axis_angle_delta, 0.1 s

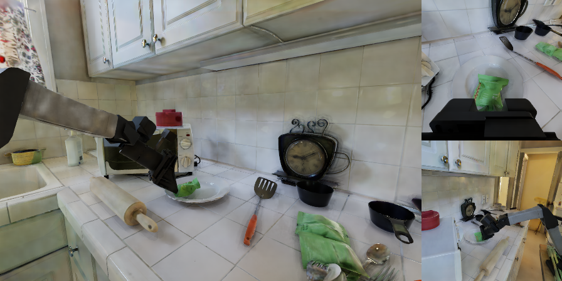R 524 -129 32, 46 -64 -61, -79 -61 4, 16. Camera 7 -393 280, 95 26 -17, 27 -96 -1

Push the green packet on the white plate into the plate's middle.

position: 1.7 -1.6 0.7; rotation: 0.00 -0.98 0.20 2.1; gripper: 1.6
